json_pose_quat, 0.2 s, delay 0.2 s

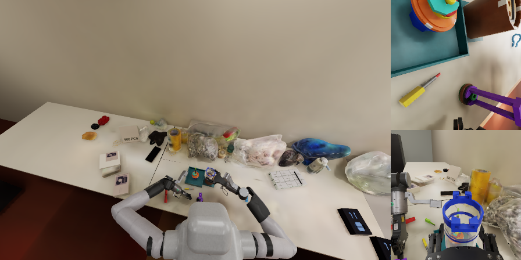R 419 -54 234, 57 81 -15, 82 -57 5, 62. L 304 88 44, -19 -62 -76, -31 -70 64, 0. Camera -42 72 1269, 65 -1 -76, 0 -100 2
{"right": {"position": [0.419, -0.054, 0.234], "rotation": [0.286, -0.665, -0.366, -0.585], "gripper": 0.062}, "left": {"position": [0.304, 0.088, 0.044], "rotation": [0.341, 0.922, -0.182, -0.036], "gripper": 0.000}}

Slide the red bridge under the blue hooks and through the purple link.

{"right": {"position": [0.378, -0.031, 0.229], "rotation": [0.341, -0.632, -0.441, -0.539], "gripper": 0.051}, "left": {"rotation": [0.340, 0.922, -0.182, -0.036]}}
